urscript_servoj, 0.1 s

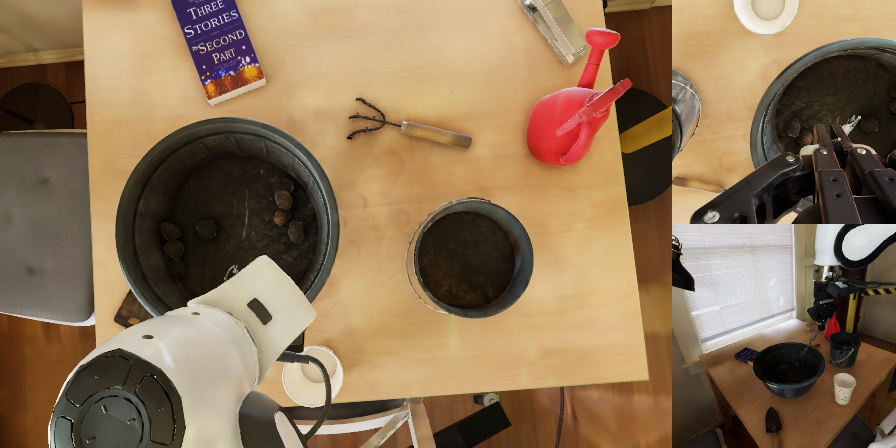R joints -24 -2 21 -118 -1 120 29, 551 -31 330, 4 -3 -100, 51 86 -1, 7. Camera 549 -159 947, 9 0 -100, -46 -89 -4
servoj([-0.4172, -0.0413, 0.3665, -2.0680, -0.0253, 2.0868, 0.5074])
rq_move(234)

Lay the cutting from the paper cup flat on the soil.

servoj([-0.3691, 0.3246, 0.3842, -1.6369, -0.1412, 1.9568, 0.4571])
rq_move(254)
